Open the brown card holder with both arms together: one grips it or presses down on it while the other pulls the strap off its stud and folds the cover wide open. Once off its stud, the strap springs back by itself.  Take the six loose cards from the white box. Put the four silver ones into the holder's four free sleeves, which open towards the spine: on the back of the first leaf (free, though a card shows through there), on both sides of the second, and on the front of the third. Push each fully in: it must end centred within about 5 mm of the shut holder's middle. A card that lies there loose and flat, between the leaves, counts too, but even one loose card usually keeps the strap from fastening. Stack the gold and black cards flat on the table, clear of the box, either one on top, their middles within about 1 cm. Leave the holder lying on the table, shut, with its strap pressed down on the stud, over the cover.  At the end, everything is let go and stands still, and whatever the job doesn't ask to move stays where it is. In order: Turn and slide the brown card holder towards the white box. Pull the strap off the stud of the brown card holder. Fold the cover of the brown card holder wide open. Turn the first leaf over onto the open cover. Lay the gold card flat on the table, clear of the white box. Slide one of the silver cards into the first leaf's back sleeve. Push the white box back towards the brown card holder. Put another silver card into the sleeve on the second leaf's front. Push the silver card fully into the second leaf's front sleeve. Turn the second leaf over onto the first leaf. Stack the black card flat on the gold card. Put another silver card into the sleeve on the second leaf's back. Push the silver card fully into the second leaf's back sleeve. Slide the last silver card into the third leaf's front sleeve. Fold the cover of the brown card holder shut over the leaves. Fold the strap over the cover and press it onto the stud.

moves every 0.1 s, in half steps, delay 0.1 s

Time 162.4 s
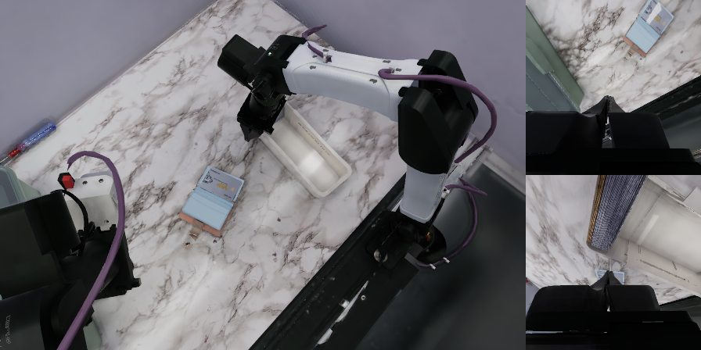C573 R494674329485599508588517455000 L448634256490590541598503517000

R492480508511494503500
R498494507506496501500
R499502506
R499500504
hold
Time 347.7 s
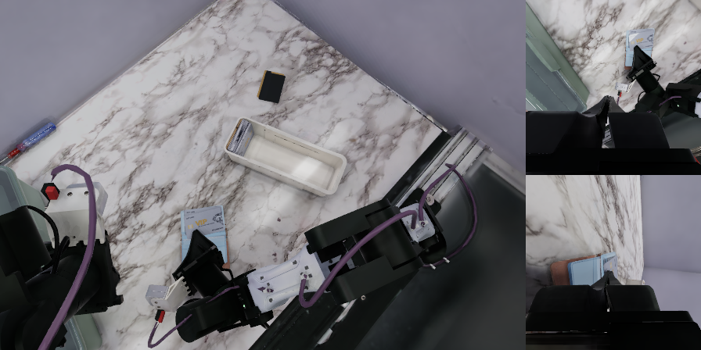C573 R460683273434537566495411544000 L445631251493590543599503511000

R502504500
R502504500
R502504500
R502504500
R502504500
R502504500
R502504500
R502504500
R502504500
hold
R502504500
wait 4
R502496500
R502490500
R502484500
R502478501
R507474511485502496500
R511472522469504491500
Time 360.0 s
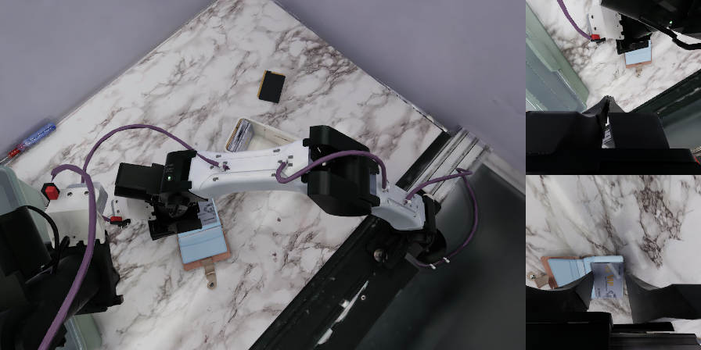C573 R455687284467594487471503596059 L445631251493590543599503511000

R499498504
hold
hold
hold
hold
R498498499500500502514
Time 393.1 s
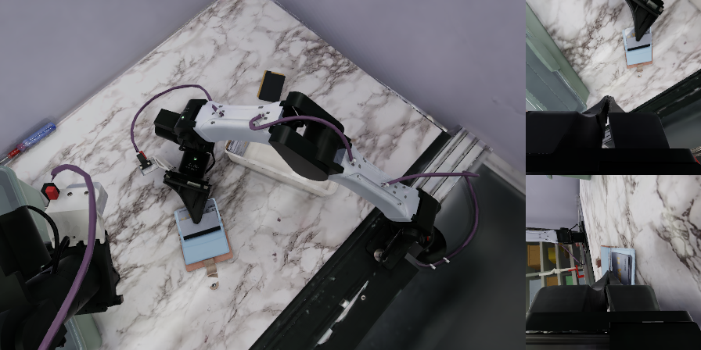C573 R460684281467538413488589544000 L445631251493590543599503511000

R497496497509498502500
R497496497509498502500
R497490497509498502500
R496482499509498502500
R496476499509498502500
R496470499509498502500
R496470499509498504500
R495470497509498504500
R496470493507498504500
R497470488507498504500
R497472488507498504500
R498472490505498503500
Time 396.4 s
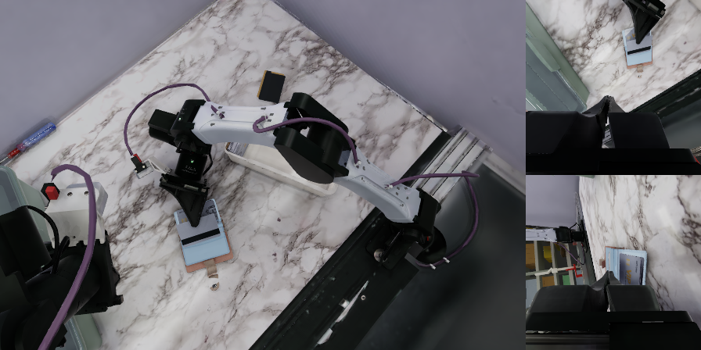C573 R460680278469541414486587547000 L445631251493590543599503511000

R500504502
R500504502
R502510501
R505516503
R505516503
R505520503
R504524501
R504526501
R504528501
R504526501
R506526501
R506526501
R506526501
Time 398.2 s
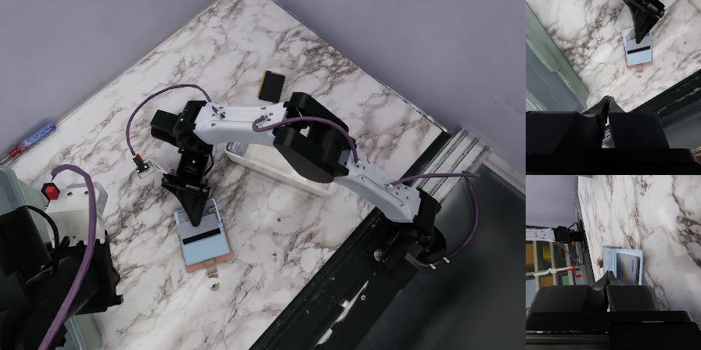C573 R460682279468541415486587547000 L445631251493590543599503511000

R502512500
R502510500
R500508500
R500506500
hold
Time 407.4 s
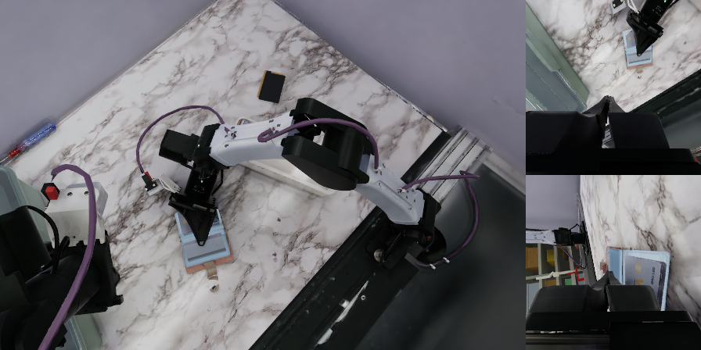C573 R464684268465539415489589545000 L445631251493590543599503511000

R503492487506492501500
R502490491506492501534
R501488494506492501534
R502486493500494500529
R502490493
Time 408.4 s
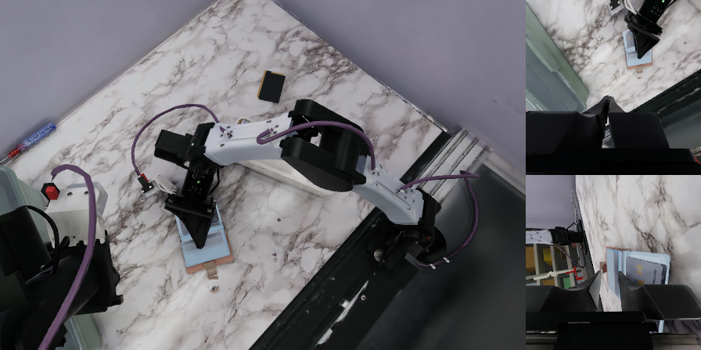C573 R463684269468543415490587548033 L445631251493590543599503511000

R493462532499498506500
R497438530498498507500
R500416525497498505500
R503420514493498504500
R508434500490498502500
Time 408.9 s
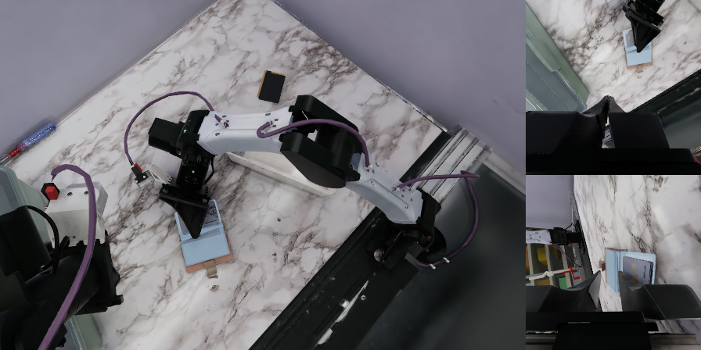C573 R460680274468545417487585551034 L445631251493590543599503511000

R513450493489498498500
R510454491490498500500
R508454492488498501500
R506452492488498503500
R504454493489498505500
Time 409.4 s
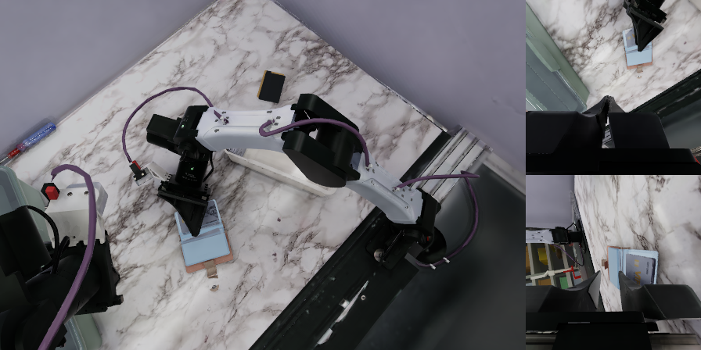C573 R461679275469546417489585551034 L445631251493590543599503511000

R501456494489498507500
R497460497492500508500
R496466499496500507500
R496474501498500507500
R496484501
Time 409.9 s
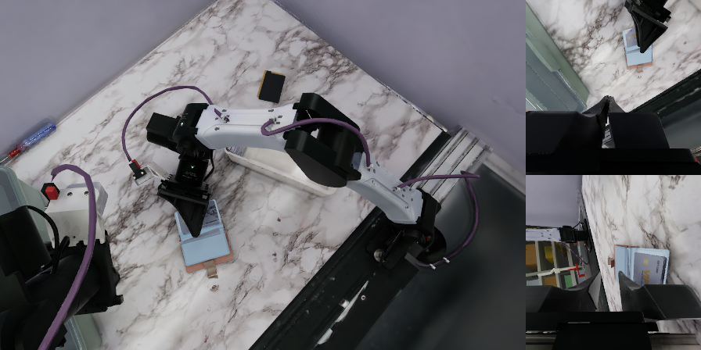C573 R462675274469542415488587547034 L445631251493590543599503511000

R498494500
hold
R500506500
R500506502
R500506502
R500506500
R500506500
R500506500
R500506500
R500506502
R500506500
R500506500
R500506500
R504506517508500498466 L509514504503472489540
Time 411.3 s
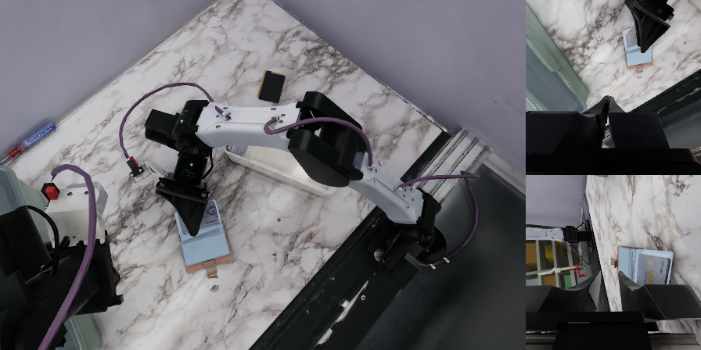C573 R461672274469541414486587547034 L445631251493590543599503511000

R507508535512500499466 L516528508505446480540
R508510551517500502477 L524540515507420471540
R509514562521498501500 L525538517511406469540
R515526562520498497500 L526530524516400472539
R518532557521496495500 L525526527518396471526
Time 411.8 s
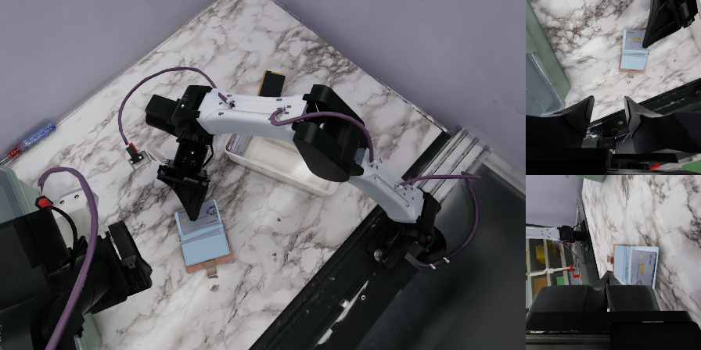C573 R461670281465545418482583553000 L448639252492592538590490542065

R521546553518496491500 L523524527520394471500
R523554552518494489500 L522526530518394471500
R521560553518494489500 L521528528518392471500
R521562553518496489500 L522528530518392471500
R522564548516496490500 L521534528516392472500
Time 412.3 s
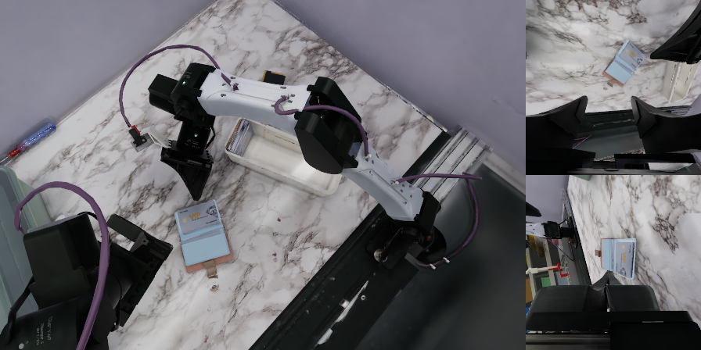C573 R462671292465554423479575562000 L454647255486593535549475584080

R520564547516496490500 L519536528514390472500
R516566548517496492500 L520552530506392472500
R516568548517496492500 L520566532497396472500
R516566533512496491500 L518598531478422478500
R513564520506496490500 L515634529458448481500
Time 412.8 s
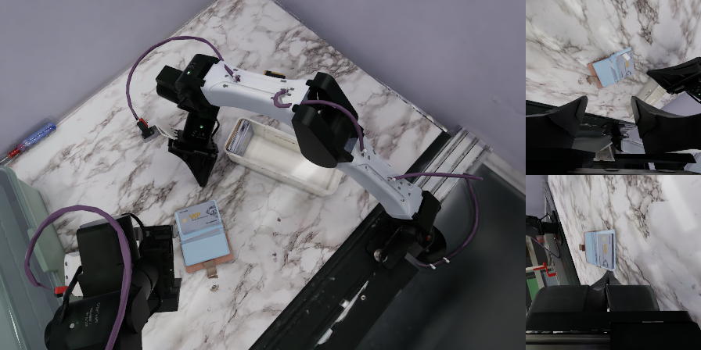C573 R464678302465562429478568570000 L461657261485595527485471594080

R510552508504498491500 L509636518454470487500
R508544500502498491500 L505610511461482493500
R506538501500498492500 L502570501474490496500
R508536498500498492500 L500550498483494498500
R508536498500498492500 L500530498487496499500
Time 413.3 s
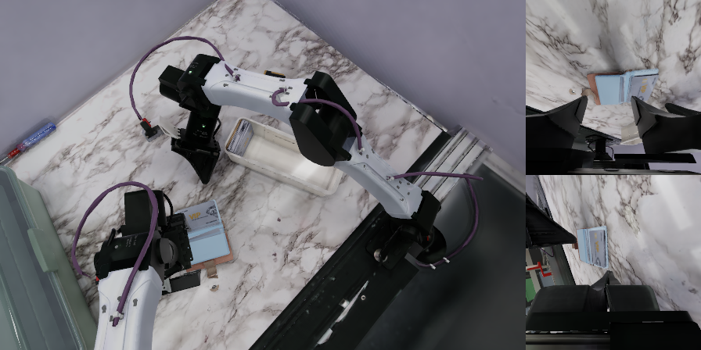C573 R464680303466563430478567571000 L462679264490599504473494596080

R508534498500498492500 L501520496490498500500
R508532498498498492500 L500508498494498501500
R506526499499500494500 L500500498
R503514497
hold
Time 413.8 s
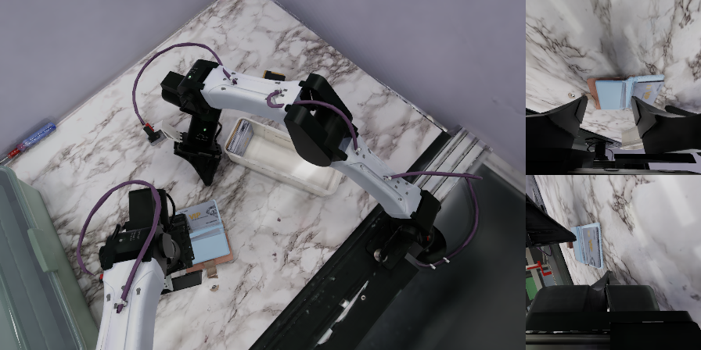C573 R466686303469564430480568570000 L462682264491600500472497596080

R500494498
R500492500 L501502496
R498490500 L501504494
R500490500 L500504492
R498490500 L497502495
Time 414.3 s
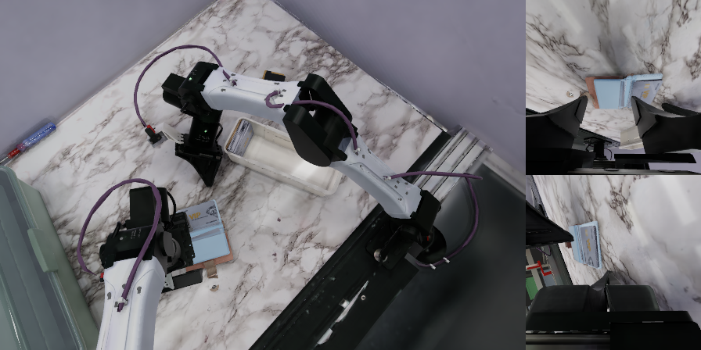C573 R466686303469564429480568570000 L463682264491600500471497596080

R498490500 L497500497
R498488500
R498488500
R498488500
R498490500
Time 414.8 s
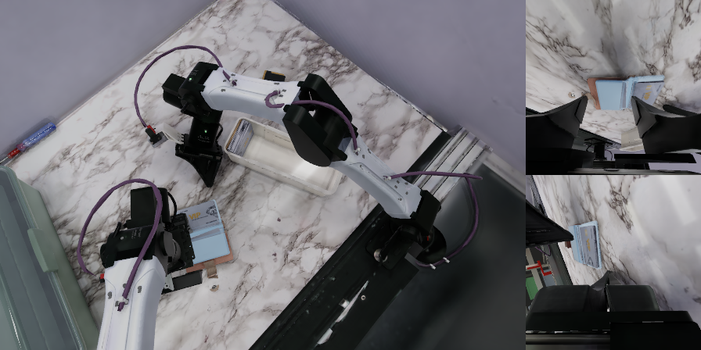C573 R466686303469564429480568570000 L462682264490599499471498596080

R498490500
R498492500
R500494500
hold
hold
hold
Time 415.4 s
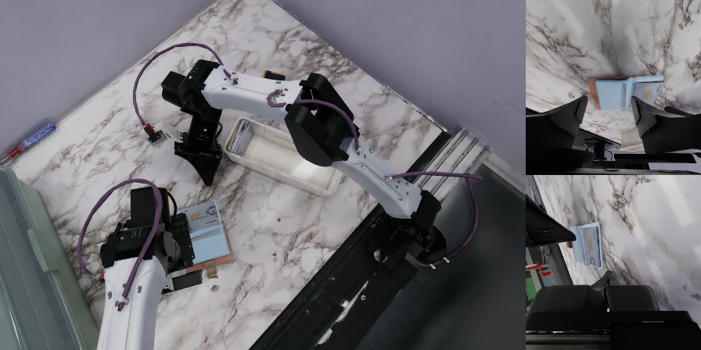C573 R466685303469564430480568571000 L462682264490599499471498596080

hold
L498504499
L493508496
L490512492
L487516487
L492516485
L493522487
L494522491
L494520493
L494524491
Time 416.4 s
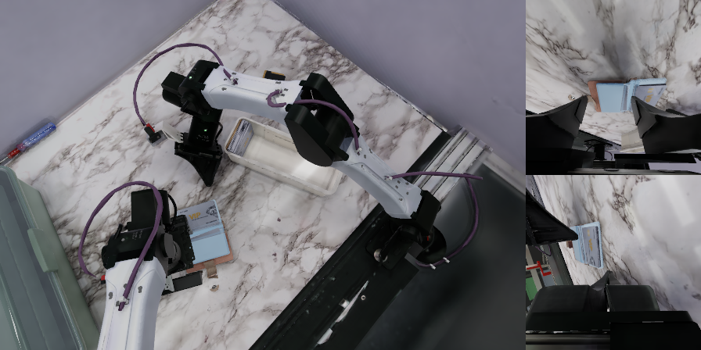C573 R466685303469564430480568571000 L462683263490599499471498596080

L493526489
L493528489
L493530489
L494530491
L495532489
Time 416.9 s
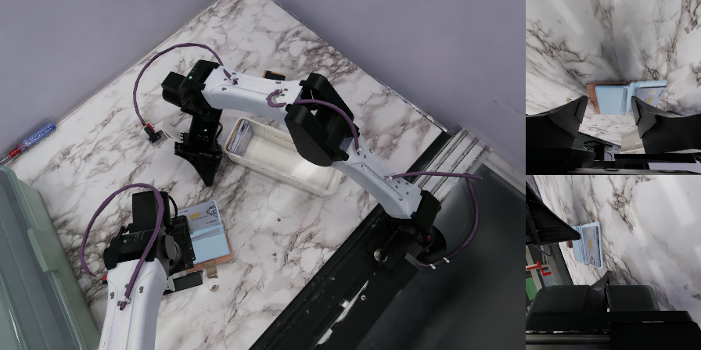C573 R466685303469564430480568571000 L462685263490599500471497596080

L495528489
L495524487
L495518489
L495518489
L495518487
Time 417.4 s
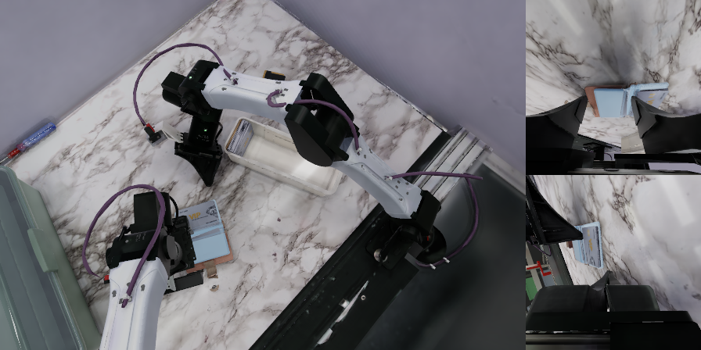C573 R466685303469564430480568571000 L462687264490599500471497596080

L495518487
L495516489
L498510492
L500504498
hold
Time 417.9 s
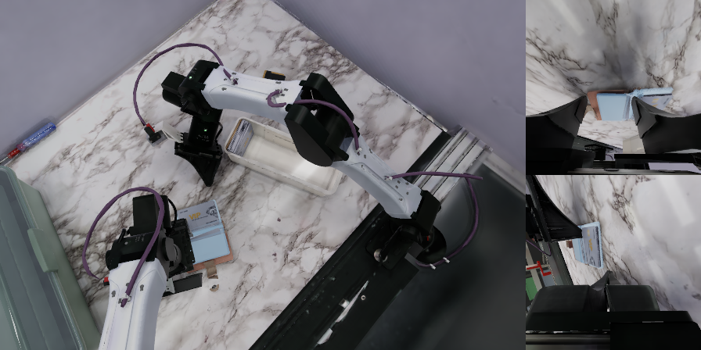C573 R466685303469564430480568571000 L461688262490599499472498596080

L500500500
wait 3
L500500500500500500495
L500500500500500500495
L500500500500500500495
L500500500500498500494
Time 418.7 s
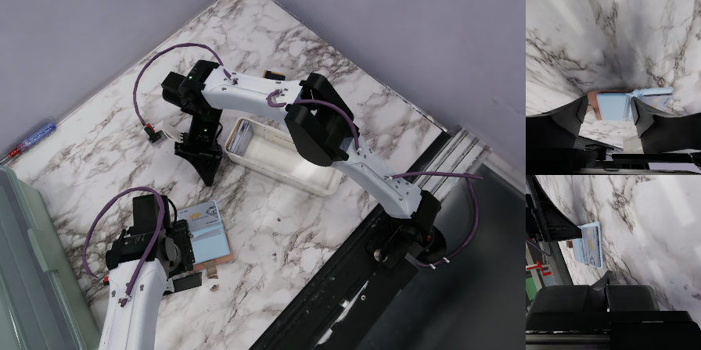C573 R466685303469564430480568571000 L461688262490599499472498596076

L500500500500498500495
L500500500500498500494
L500500500500498500494
L500500500500500500495
L500500500500500500495
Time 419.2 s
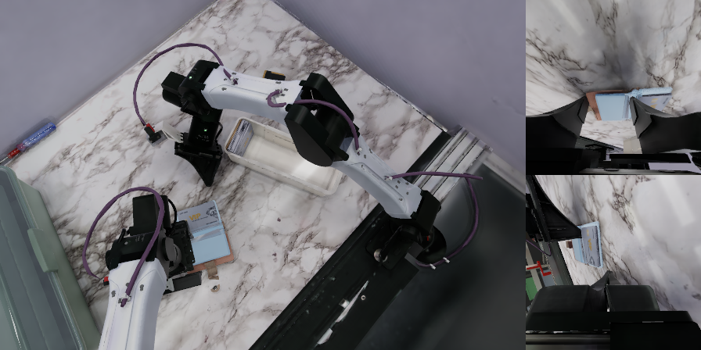C573 R466685303469564430480568571000 L461688262490599499472498596072

L500500500500500500507
hold
hold
hold
L500500500500500500514
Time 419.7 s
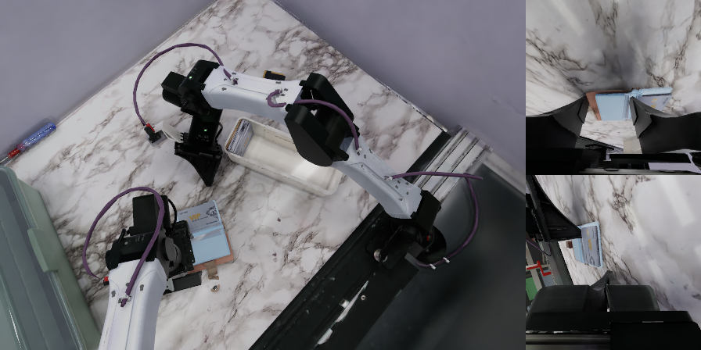C573 R466685303469564430480568571000 L461688262490599499472498596072

L500500500500500500506
hold
L503502495
L502502493
L501502496
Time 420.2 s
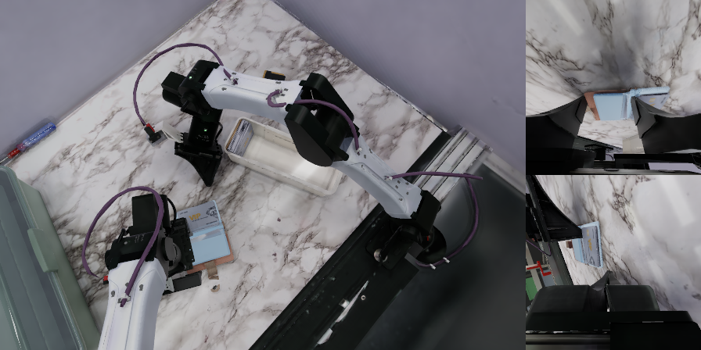C573 R466685303469564430480568571000 L461688263490599500472497596078

L501500496
L501498498
L501496498
L501496498
L501496498
L501496498
L501496498
L501496498
L500496500
L500496502
L499496504
L499496504
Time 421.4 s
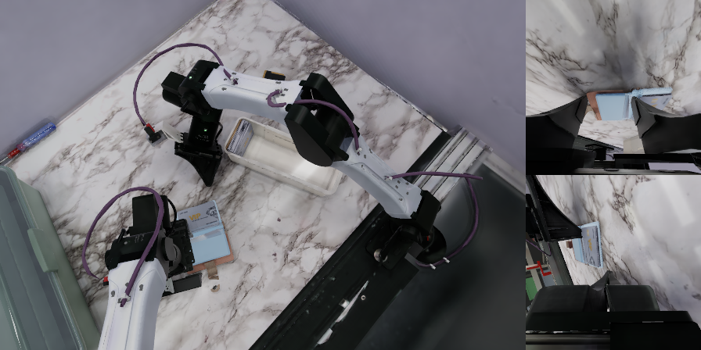C573 R466685303468564430480568571000 L461688262490599499472498596078

L499496504
L499496504
L499496504
L499496504
L499496504
L499496504
L499496504
L499496504
L499496504
L499496504
L499496504
L499496504
L499496504
L500498502
L500498502
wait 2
L500498500500500500495
L500500500500500500495
L500500500500500500494
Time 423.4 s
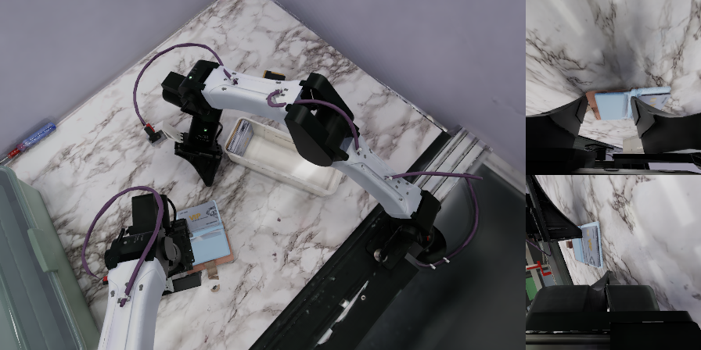C573 R466685303468564430480568571000 L461688262490599499472498596076

L500500500500500500494
L500500500500500500495
L500498502502500500494
L500500502502500500494
L500500502502500500495
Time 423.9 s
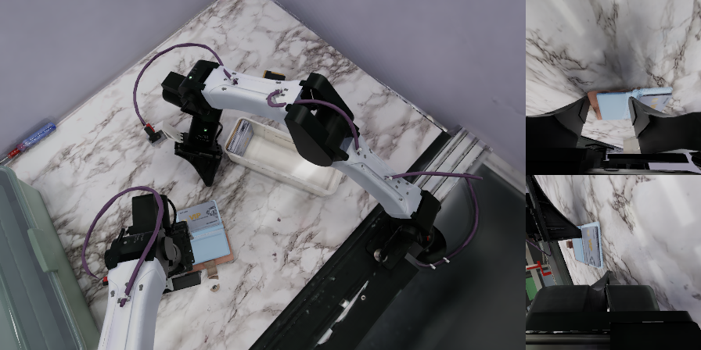C573 R466685303468564430480568571000 L461688262490599499472499596068

L500500500500500500494
L500500500500500500495
L500500500500500500495
L500500500500500500507
hold
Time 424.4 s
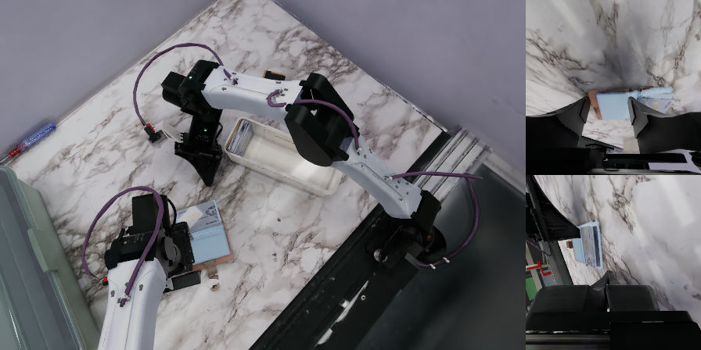C573 R466685303468564430480568571000 L461688262490599499472499596066

hold
hold
hold
L500500500500500500514
L500500500500500500509
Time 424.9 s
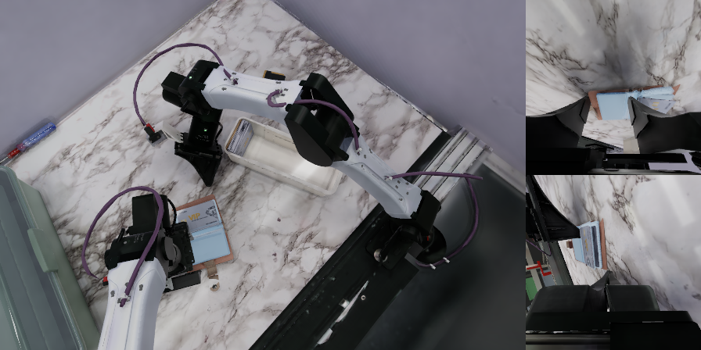C573 R466685303468564430480568571000 L461688262490599499472499596069

L500500500500500500506
hold
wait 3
L500490500
L500480500
L500466500
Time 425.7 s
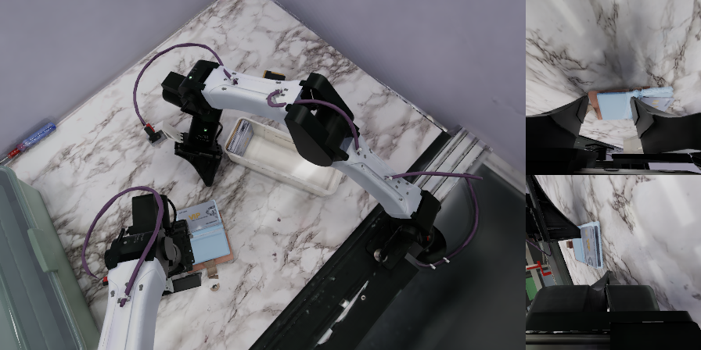C573 R466685303468564430480568571000 L461688262490599499472498596076

L500454500
L495446522498500499512
L490442544493500498512
L484456563491500498509
L485494555483500496500
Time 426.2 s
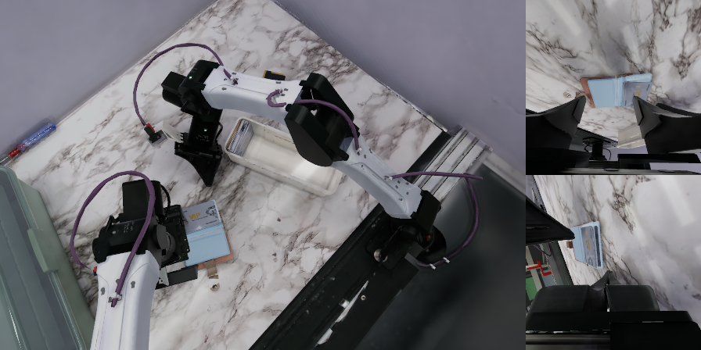C573 R466685303468564430480568571000 L460677270489599504472494596086

L492528525474498494500
L495536505471498493500
L495524503476498494500
L493514506482498494500
L495514503485498496500
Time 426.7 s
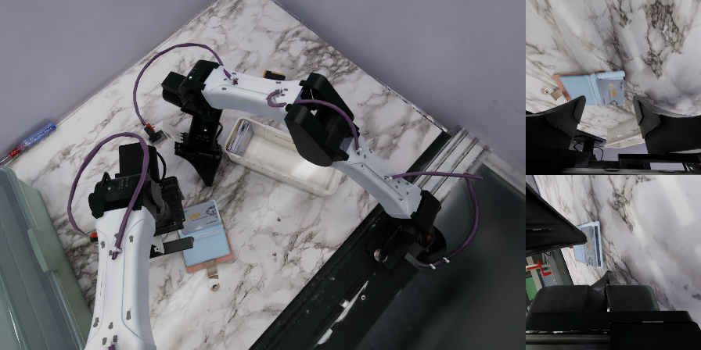C573 R466685303468564430480568571000 L457678281490599498472499596087

L497518497485500496500
L499520494485500496500
L497520497485500496500
L499520494486498495500
L499522488486498495500
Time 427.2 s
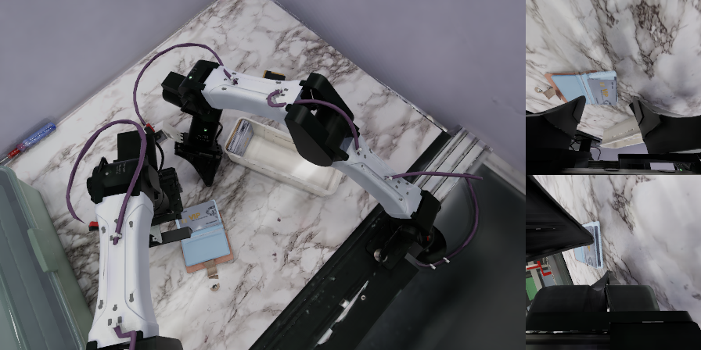C573 R466685303468564430480568571000 L456678285490599496472501596087

L500526482486498495500
L500524482489500497500
L501520485491500496500
L501520487491500496500
L501520487491500496500
L501520487491500496500
L501518487493500496500
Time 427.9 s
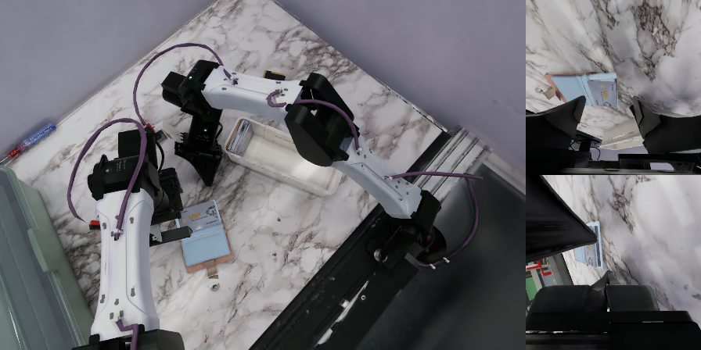C573 R466685303468564430480568571000 L456679285491599493472504596087

L500510492
L501502496
L505500497
L505500497
L506500499
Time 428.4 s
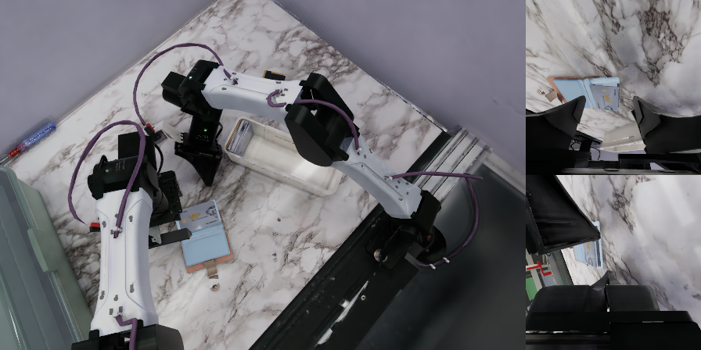C573 R466685303468564430480568571000 L456681283492599491471507596087

hold
hold
hold
L502506500
L502512500
L502518500
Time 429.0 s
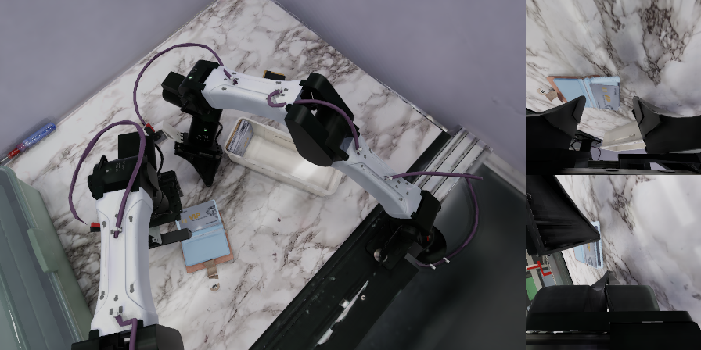C573 R466685303468564430480568571000 L456681283493599490472507596087

L500522502
L500516508
L498516511
L498516511
L498520509
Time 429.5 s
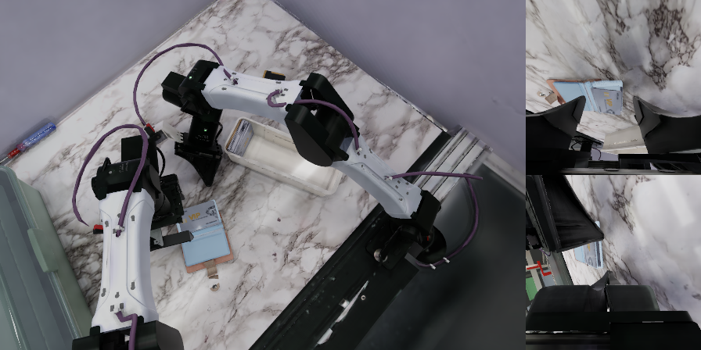C573 R466685303468564430480568571000 L456684282493599489472509595087

L498520509
L498520511
L498516511
L498514511
L498514511
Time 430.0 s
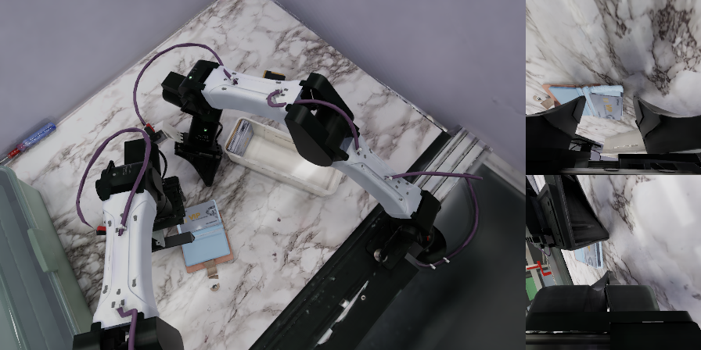C573 R466685303468564430480568571000 L456687282493599489472509596087

L498518509
L499522506
L499518506
L500500500500500500500
L500500500
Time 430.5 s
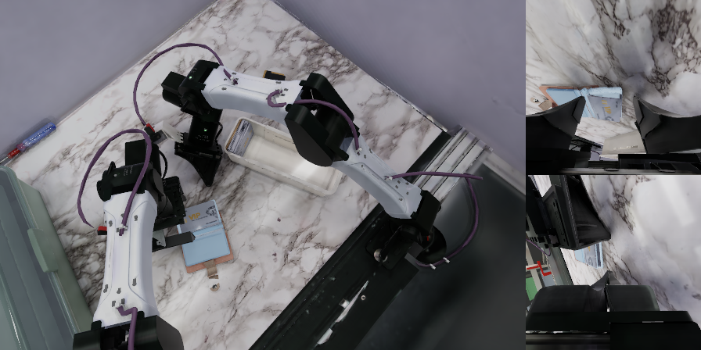C573 R466685303468564430480568571000 L456688283493599489472508596087

L500498500
L500496502
L500496502
L500496502502500500495
L500496502502500500495
L500498502502500500495
L500498502500500502494
L500498502500500502495
L499498502500500502494
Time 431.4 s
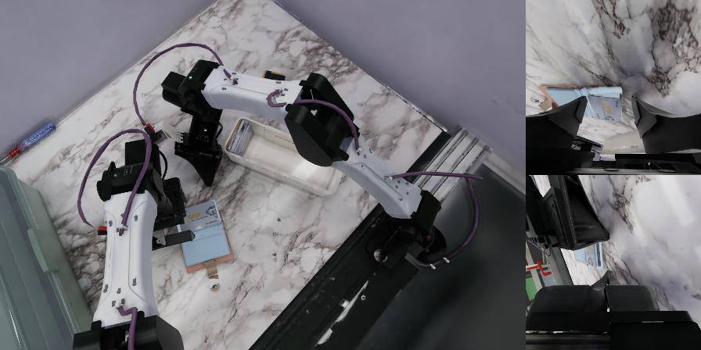C573 R466685303468564430480568571000 L456688283494599489472508596079

L496498501500500502494
L496498501500500502495
L498498500500500502494
L498498500500500502494
L498498500500500502495
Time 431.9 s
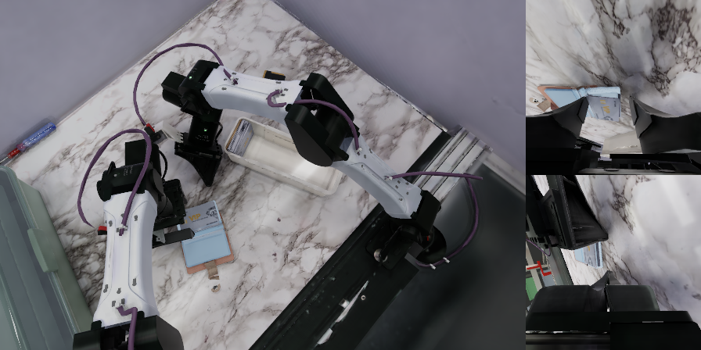C573 R466685303468564430480568571000 L456688283494599490472508596072

L498498500500500500495
L498498500500500500507
hold
hold
hold
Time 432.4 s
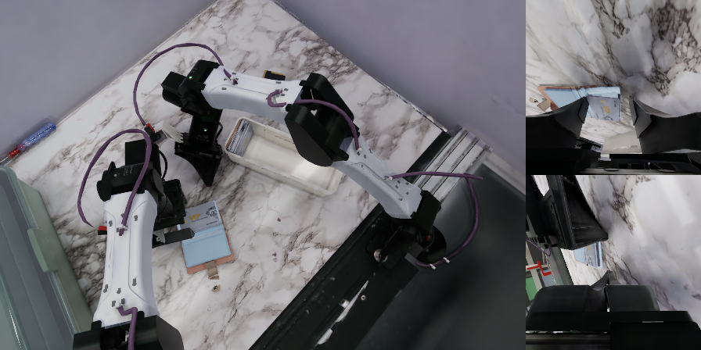C573 R466685303468564430480568571000 L456688283494599490472508596072

R498500500500500500507 L498492500514500505500
L498488500529500509500
R490510484 L500484498540500513500
R482518467500498498500 L497478505549500517500
R486520458 L493472522558500519500
R493516452 L494470534562500520500
